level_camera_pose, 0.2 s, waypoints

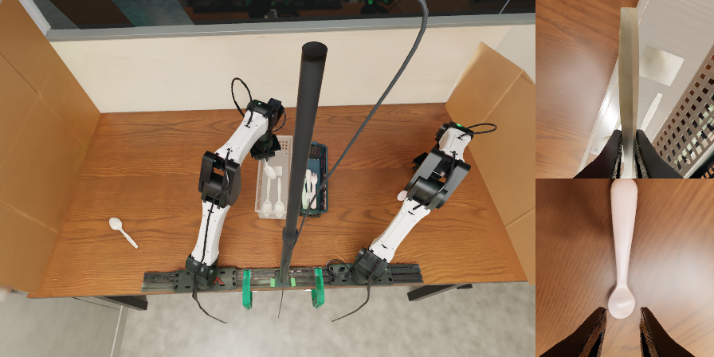R 546 910 532, -1 100 -5, 57 -4 -82, 25. L -21 851 587, 0 100 3, 96 -1 29, 11. Camera 985, -1 86 51, 100 1 0
R637727383499600495557496418025 L495713397500600503596499529011

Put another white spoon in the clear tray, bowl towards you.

R638726384500600498557499418024 L503714402500600506600500498000
